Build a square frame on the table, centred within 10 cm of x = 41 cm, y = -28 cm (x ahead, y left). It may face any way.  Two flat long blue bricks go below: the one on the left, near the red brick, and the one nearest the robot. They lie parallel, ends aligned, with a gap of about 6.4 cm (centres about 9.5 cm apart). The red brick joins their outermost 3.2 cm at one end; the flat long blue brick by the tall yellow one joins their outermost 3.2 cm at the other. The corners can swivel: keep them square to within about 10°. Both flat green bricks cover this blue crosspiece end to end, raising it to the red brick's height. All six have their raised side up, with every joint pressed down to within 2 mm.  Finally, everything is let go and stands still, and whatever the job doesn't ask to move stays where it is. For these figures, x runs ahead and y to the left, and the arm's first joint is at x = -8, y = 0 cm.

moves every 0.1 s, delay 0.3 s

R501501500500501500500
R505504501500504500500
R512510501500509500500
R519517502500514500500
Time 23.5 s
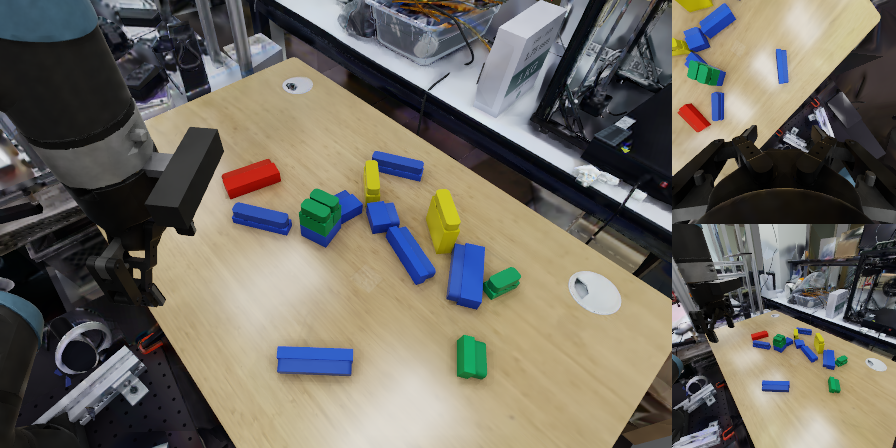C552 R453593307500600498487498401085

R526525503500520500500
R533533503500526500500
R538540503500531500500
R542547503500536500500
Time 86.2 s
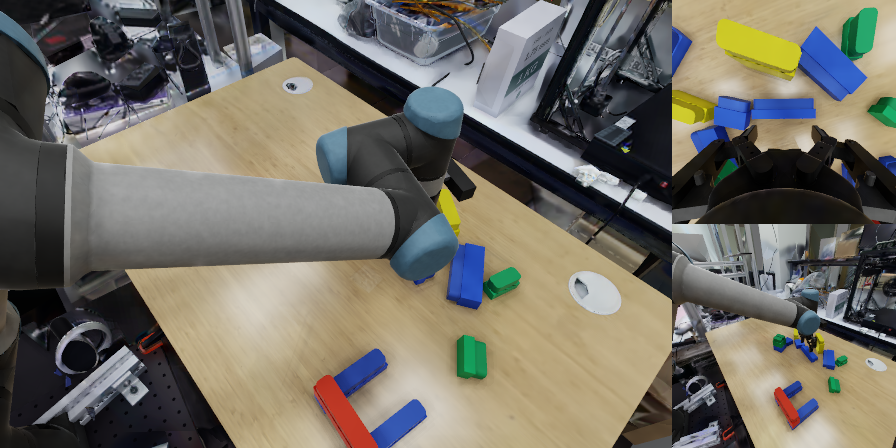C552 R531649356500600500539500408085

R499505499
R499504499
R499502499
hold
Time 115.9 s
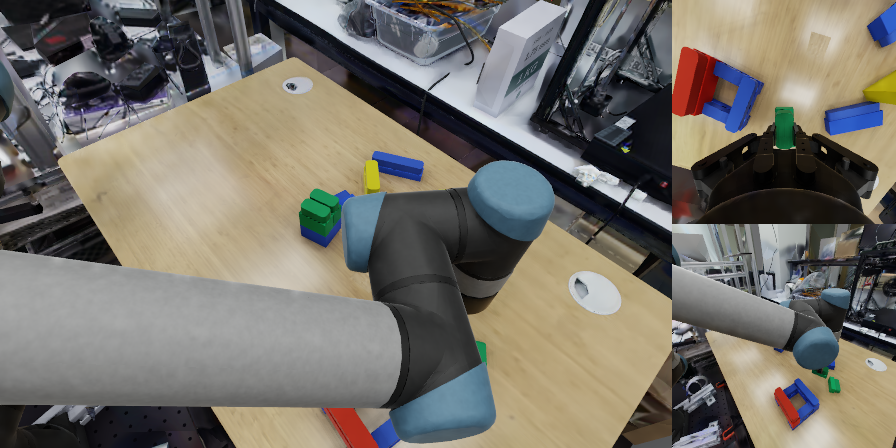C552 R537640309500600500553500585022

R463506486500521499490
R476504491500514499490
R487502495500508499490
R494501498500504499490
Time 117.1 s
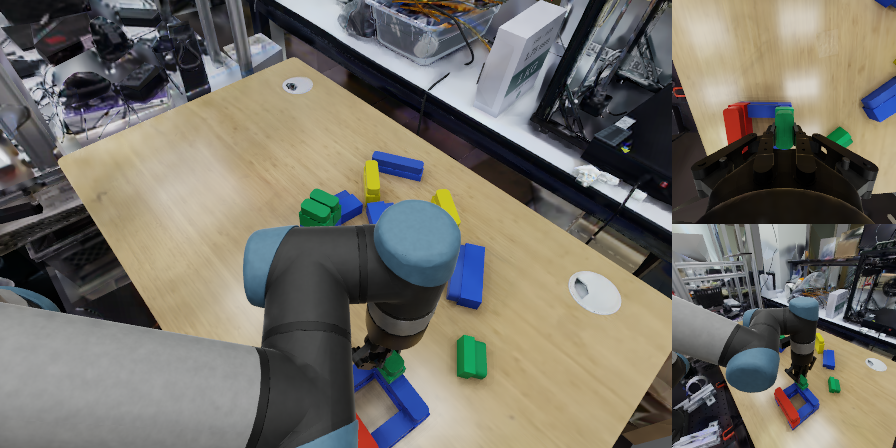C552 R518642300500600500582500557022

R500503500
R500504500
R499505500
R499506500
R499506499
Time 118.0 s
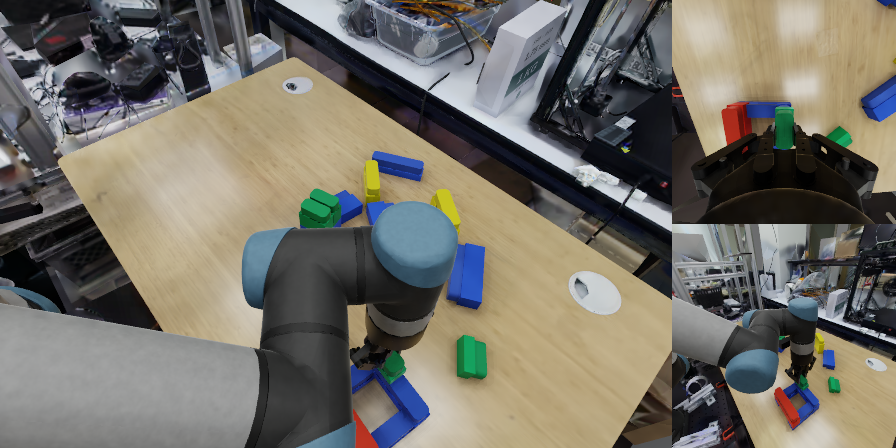C552 R518643300501600500582499557022

R500507500
R499507500
R499508500
R499508500
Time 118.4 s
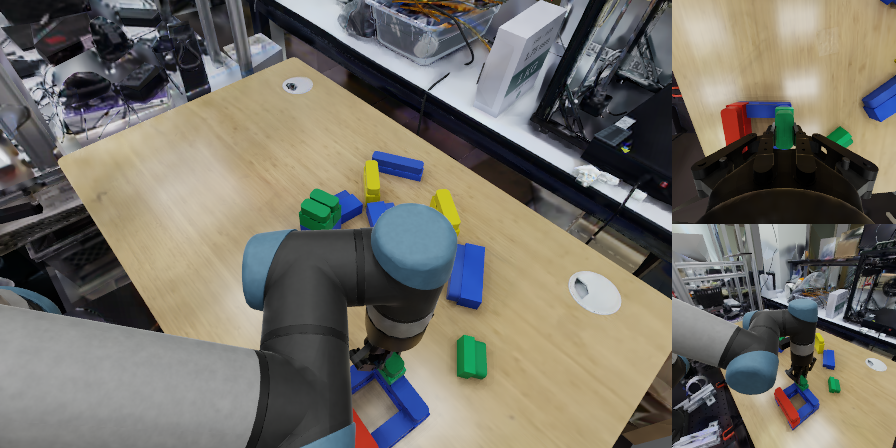C552 R518643300501600500582499557022

R499508500
R499508500
R499507500
R499507500
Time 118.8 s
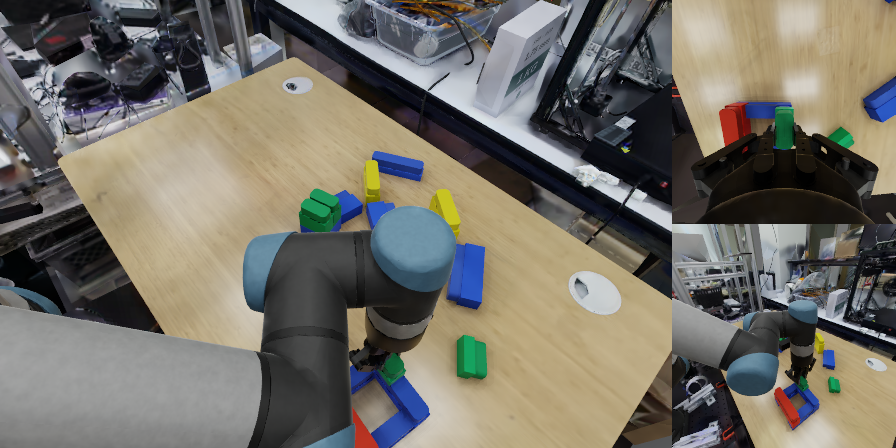C552 R518644300501600500582499557022

R500507500
R500508500
R500508500
R499508500
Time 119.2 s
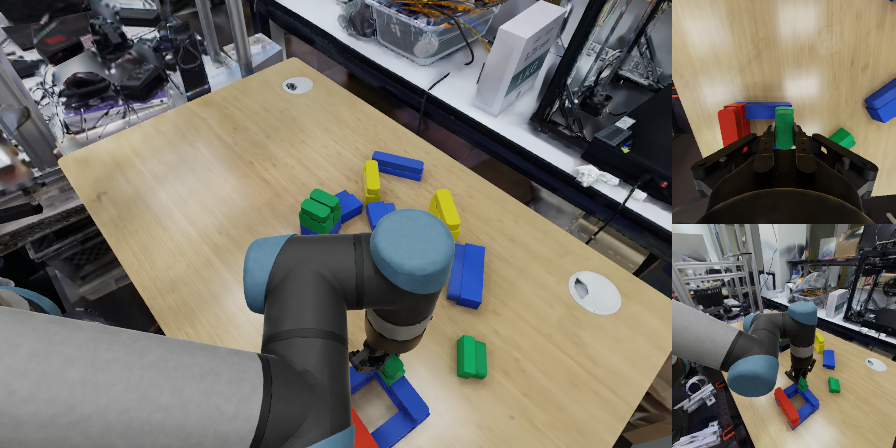C552 R518645300501600500582499557022

R499508500
R499508500
R499508500
R499507500
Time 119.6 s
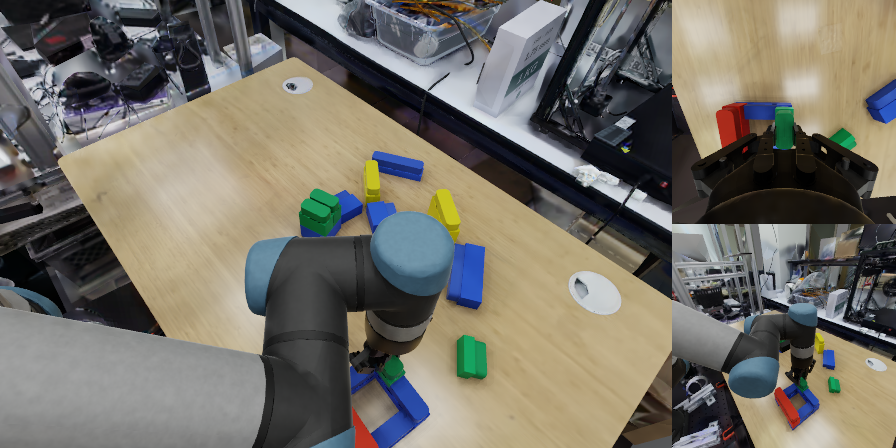C552 R518646300501600500582499557022

R499507500
R499507500
R499508500
R500508500
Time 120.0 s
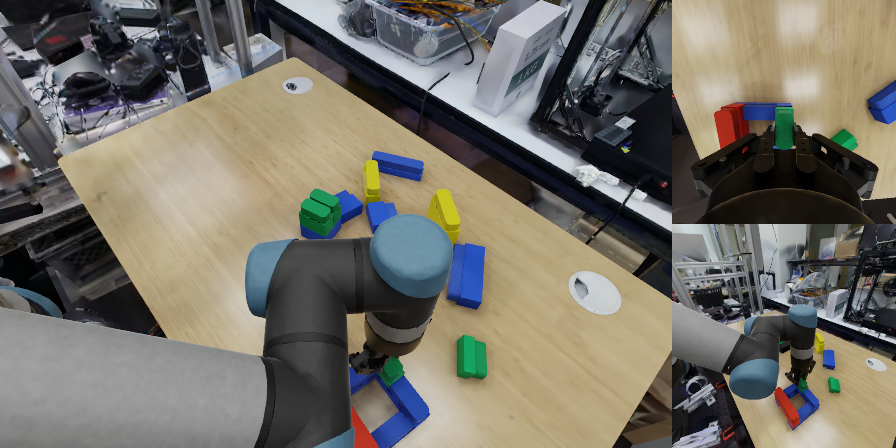C552 R518647300501600500582499557022

R500508500
R500507500
R499508500
R499508500
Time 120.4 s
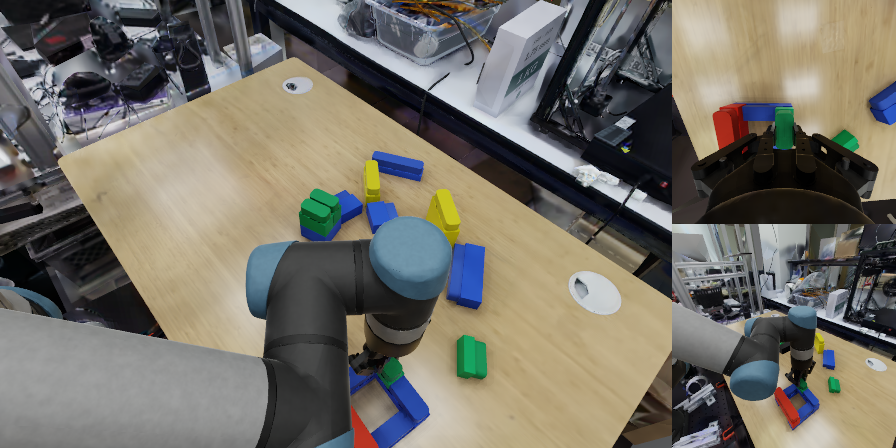C552 R518648300501600500582499557022

R499508500
R499508500
R499508500
R499507500
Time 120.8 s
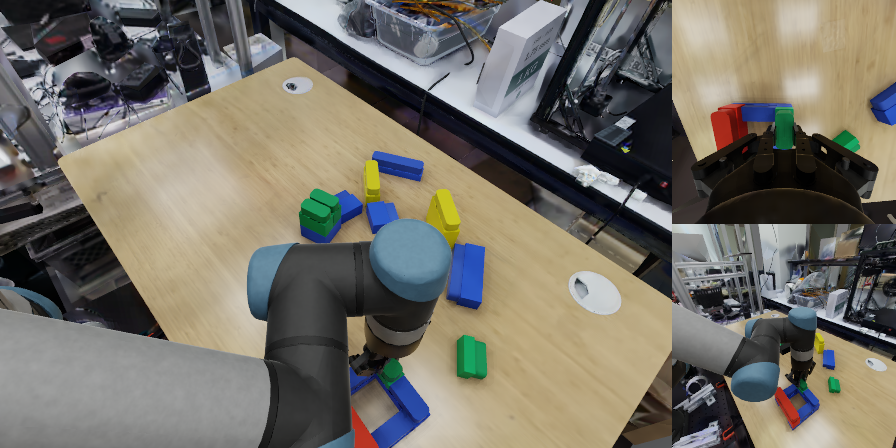C552 R518649300501600500582499557022

R498507500
R500500500500500500490
hold
hold
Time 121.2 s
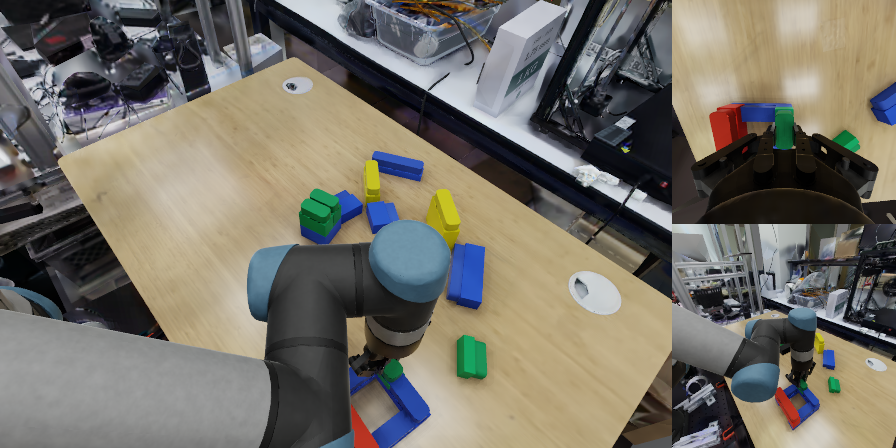C552 R518649300502600500582499557022

hold
R500500500500500501523
R500500500500500502523
R500490500500500502523
R500480500500500502523
R510466498500500502540
